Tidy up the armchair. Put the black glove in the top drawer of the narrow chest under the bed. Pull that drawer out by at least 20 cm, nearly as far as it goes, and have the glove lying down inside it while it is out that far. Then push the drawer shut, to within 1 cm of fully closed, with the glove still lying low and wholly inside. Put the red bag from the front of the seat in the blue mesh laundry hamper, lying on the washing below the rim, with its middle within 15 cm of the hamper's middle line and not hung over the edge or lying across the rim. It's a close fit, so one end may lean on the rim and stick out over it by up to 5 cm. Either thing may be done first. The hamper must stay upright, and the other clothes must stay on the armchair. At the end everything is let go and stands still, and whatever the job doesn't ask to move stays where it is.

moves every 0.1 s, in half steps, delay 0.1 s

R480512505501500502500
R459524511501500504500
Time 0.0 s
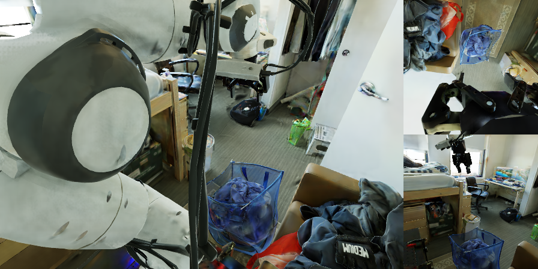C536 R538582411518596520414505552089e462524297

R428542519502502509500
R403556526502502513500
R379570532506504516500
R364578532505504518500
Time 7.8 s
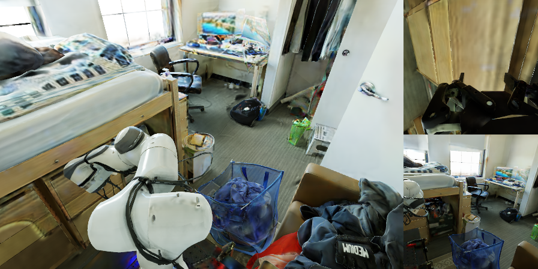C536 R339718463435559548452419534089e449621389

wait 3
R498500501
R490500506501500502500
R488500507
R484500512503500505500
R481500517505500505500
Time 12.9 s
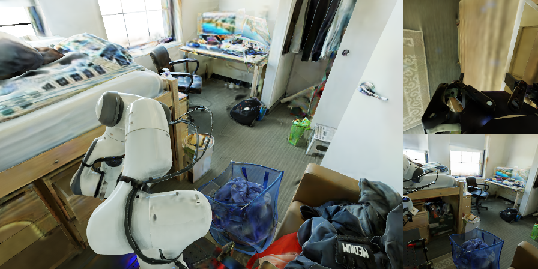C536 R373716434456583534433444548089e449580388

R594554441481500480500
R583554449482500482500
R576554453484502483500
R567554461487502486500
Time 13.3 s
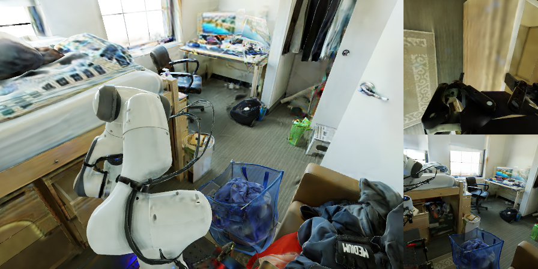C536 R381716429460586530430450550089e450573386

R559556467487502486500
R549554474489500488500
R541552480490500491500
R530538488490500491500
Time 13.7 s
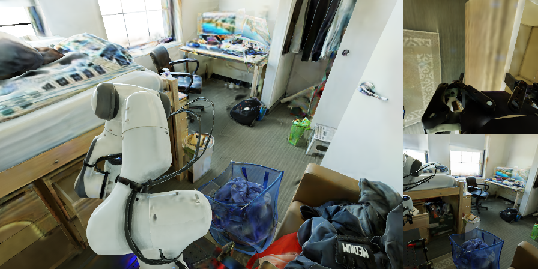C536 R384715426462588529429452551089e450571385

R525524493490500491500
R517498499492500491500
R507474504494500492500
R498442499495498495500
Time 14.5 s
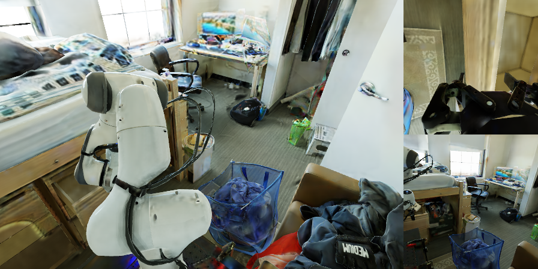C536 R389705432467590528430456556089e451560378

R472464461496490501500
R469488462496490501500
R466500465496490501500
R465502469498490501500
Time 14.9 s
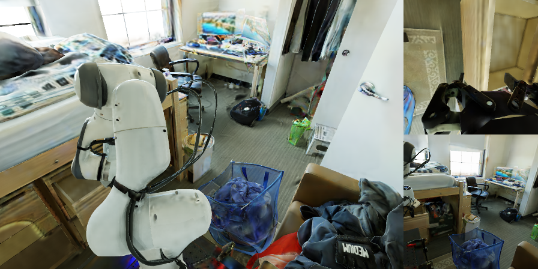C536 R390698431467590528429457556089e451553374

R463502471498490501500
R467500476499490502500
R477500485499492502500
R489502495
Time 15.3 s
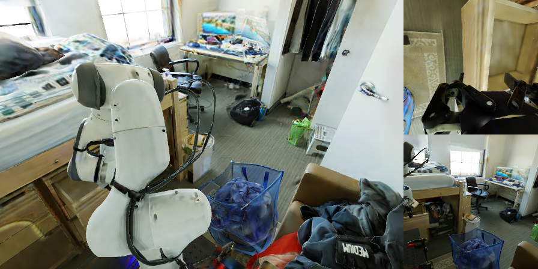C536 R386698427466590526428457555089e450552373

hold
R503504505
R503504505
R503504505
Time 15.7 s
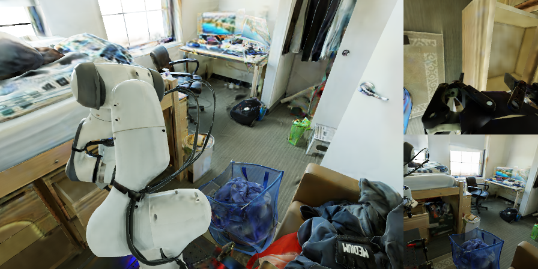C536 R385698426465590525427457553089e450552373

R501504504
R497502503
R496502501
R495500503
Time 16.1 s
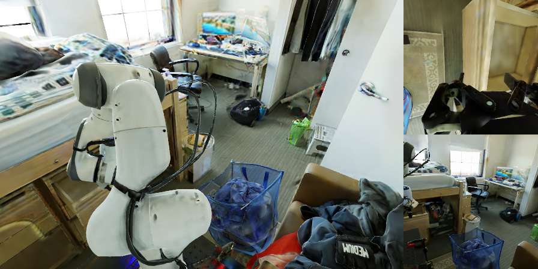C536 R386698427465590525427457553089e450553373

R495500503
R497500503
hold
hold
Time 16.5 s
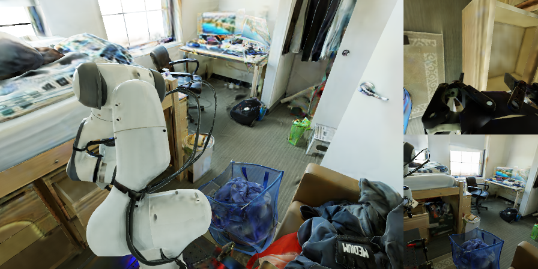C536 R385698427465590525427457553089e451553373

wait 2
R517484505499500498500
R533468509497500495500
R558442516496500493500
R581418523495500488500
R617406527492500485500
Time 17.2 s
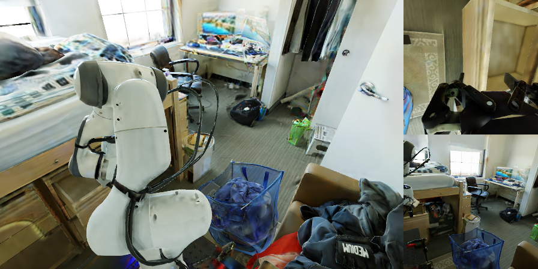C536 R388696429466591524427458554089e453550372

R645402523490500483500
R669408521489500480500
R680416518489500480500
R683428506489498480500
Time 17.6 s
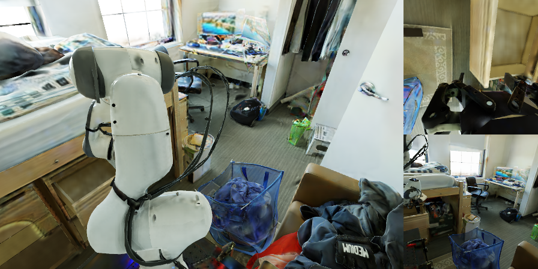C536 R407685436472594519424466556089e459540363

R684436498489498480500
R683448479489498480500
R680456466489498480500
R678466445489498480500
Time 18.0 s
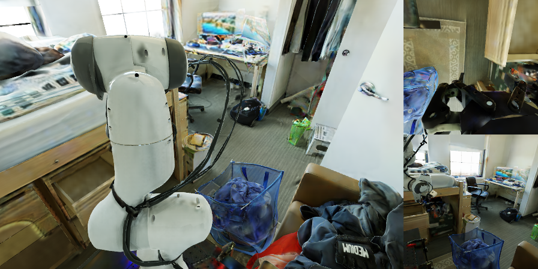C536 R434677439481597513422477558089e466533354

R674474431489498480500
R670480422491498481500
R667482417491498481500
R666482414490498483500
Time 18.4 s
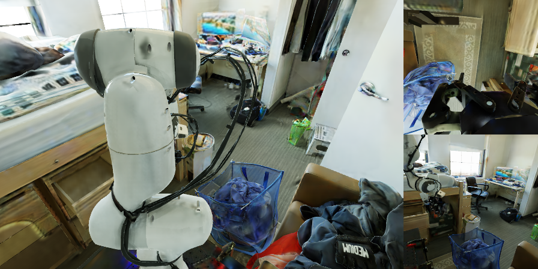C536 R464676431491599506420489558089e473529347

R663480415490498483500
R663480417490498483500
R662480419490498483500
R660482419490498483500
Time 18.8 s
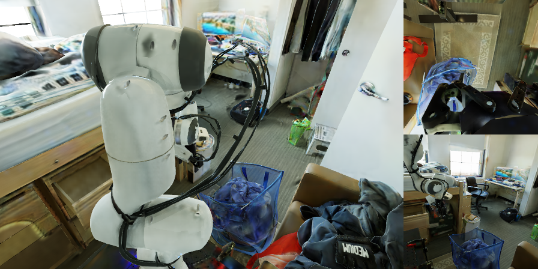C536 R487676421498600500419498558089e477527342

R660482421490498483500
R657486422492498483500
R657490424492498483500
R653502423490498483500
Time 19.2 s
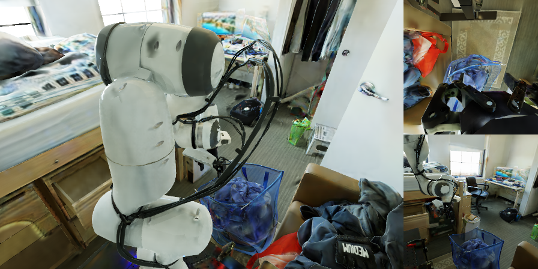C536 R513676411507600494419509558089e482526339

R650514424490498483500
R644536425490498483500
R642556430490498483500
R638578437490496483500
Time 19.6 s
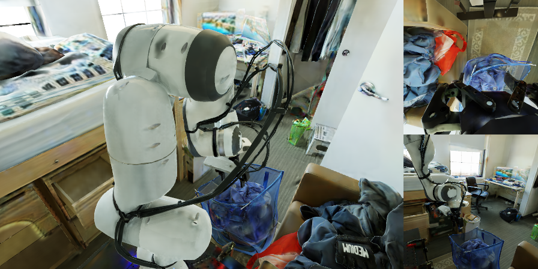C536 R536678397515598488420519557089e488527340

R637594441490496483500
R629612447491498481500
R624624450491498481500
R611642459491498479500
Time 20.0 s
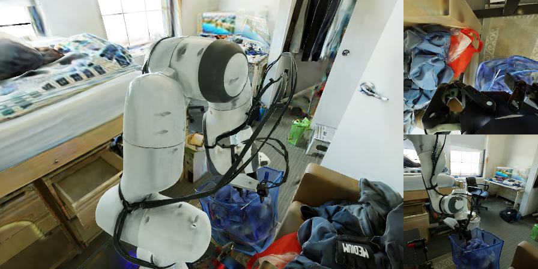C536 R556690385522596482421528554089e496535351

R601654468490498476500
R585666480488498476500
R571674493487498473500e492706660
R554670507489496474500
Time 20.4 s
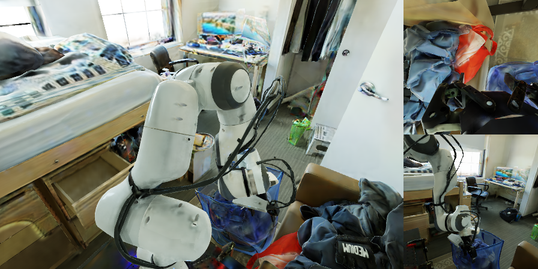C536 R568712377529593476424538553089e502554371

R546662513491494474500
R539642515493494475500
R539622517496494478500
R538596521498496479500
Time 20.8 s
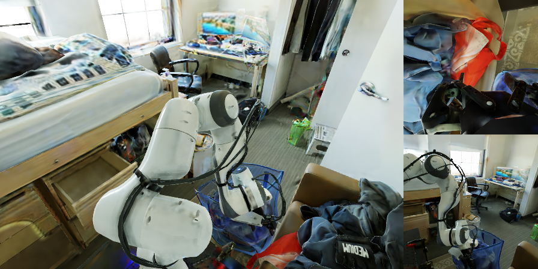C536 R571736374537588469427548549089e501581386

R535574522501496482500
R531542523504498487500
R524516524505498489500
R521496523507498491500
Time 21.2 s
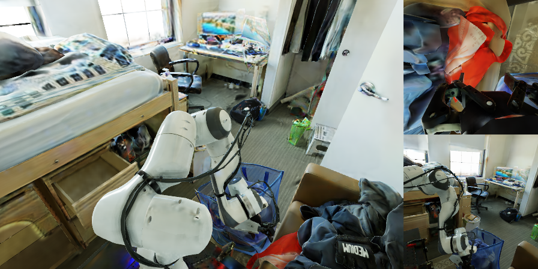C536 R574749374542584467429553547089e498597391

R516486523506498493500
R512482522506500493500
R510484522506500493500
R506486516505500495500
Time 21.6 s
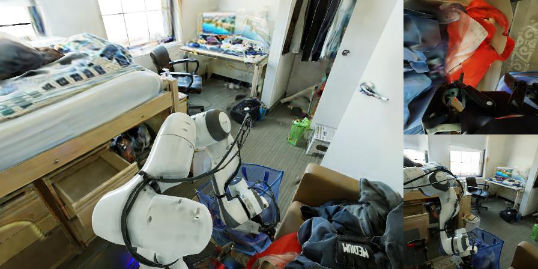C536 R576750375543584468430554547089e497599391

R502492509
R498496499
R498498493
R498500491
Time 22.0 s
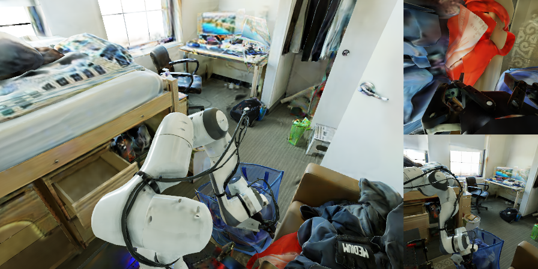C536 R576748378545584469431555548089e495599391

R497500495
hold
hold
hold
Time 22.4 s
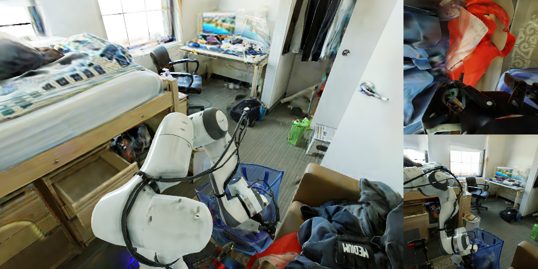C536 R576748377545584469431554548089e496599391

hold
R510516493
R521530483498502501500
R532546476
R541560472499504502500
R544568475
R543574479
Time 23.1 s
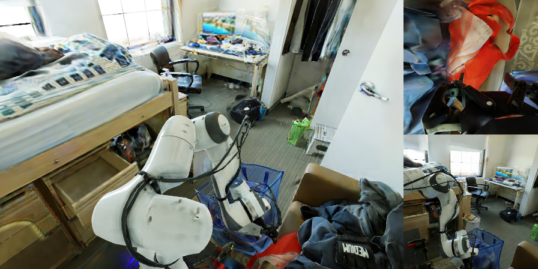C536 R579752372545583467432556548089e498603391

R540578484
R534576489
R524564494
R521556498
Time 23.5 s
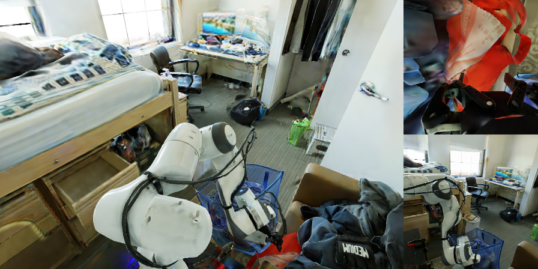C536 R585760368545583467433556549089e503611388

R516548501
R516544502
R514540502
R510536501
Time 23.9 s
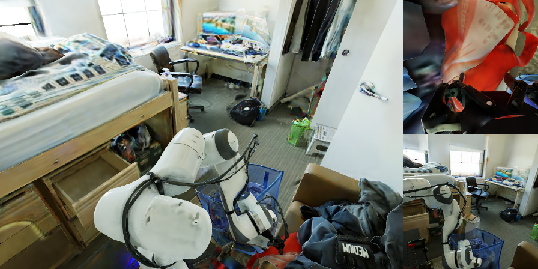C536 R587765367545583467433556549089e505617387

R508534500
R508534500
R508534500
R508532500
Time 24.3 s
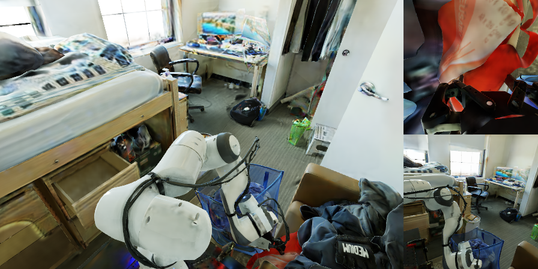C536 R589768366545583467433556549089e507619385

R506526502
R503522503
R501518502
R502516501
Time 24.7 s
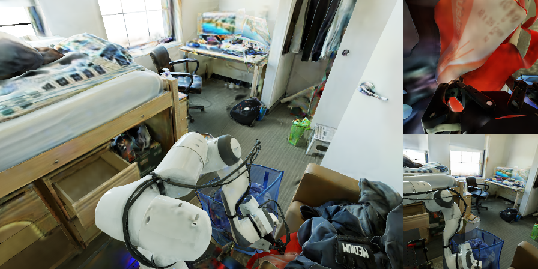C536 R589769366545583468433556549089e508621385

R500514500
R500514500
R500512500
R502508501
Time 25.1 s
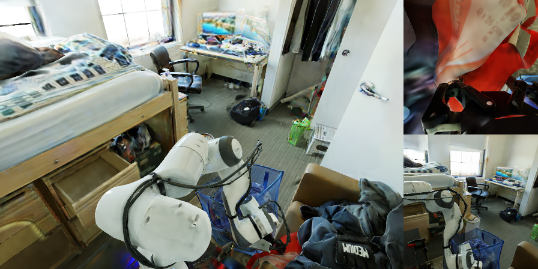C536 R589770366544584468432555549089e508621384

R502504501
hold
hold
hold
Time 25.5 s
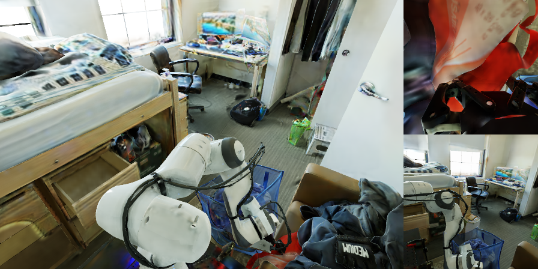C536 R590771367543584468432554549089e510621383

hold
hold
R499498498498500499460
R499498498498500499460
